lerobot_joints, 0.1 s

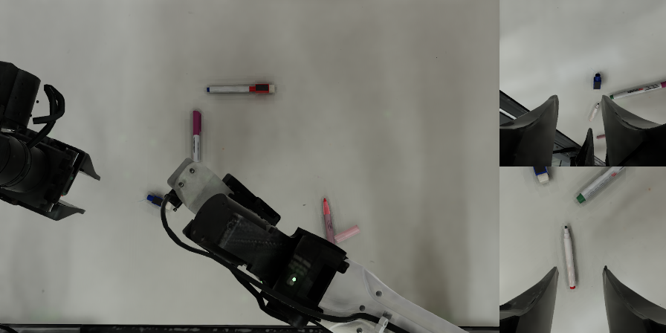R joints 60 95 55 -14 6 5, 208 19 64, 40 46 -79, 79 -61 4, 43. L joints -11 89 65 -67 -1 -78, 245 226 108, 0 0 -100, 93 -38 0, 41. Camera 163 -14 736, 18 0 -98, 1 -100 0
{"right_j1.pos": 59.9, "right_j2.pos": 95.3, "right_j3.pos": 55.0, "right_j4.pos": -13.9, "right_j5.pos": 5.9, "right_j6.pos": 4.7, "right_grip.pos": 51, "left_j1.pos": -10.8, "left_j2.pos": 89.3, "left_j3.pos": 65.4, "left_j4.pos": -67.2, "left_j5.pos": -0.7, "left_j6.pos": -78.1, "left_grip.pos": 49}

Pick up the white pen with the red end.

{"right_j1.pos": 60.4, "right_j2.pos": 94.1, "right_j3.pos": 54.8, "right_j4.pos": -12.0, "right_j5.pos": 2.5, "right_j6.pos": 2.6, "right_grip.pos": 52, "left_j1.pos": -10.8, "left_j2.pos": 89.3, "left_j3.pos": 65.4, "left_j4.pos": -67.2, "left_j5.pos": -0.7, "left_j6.pos": -78.1, "left_grip.pos": 49}
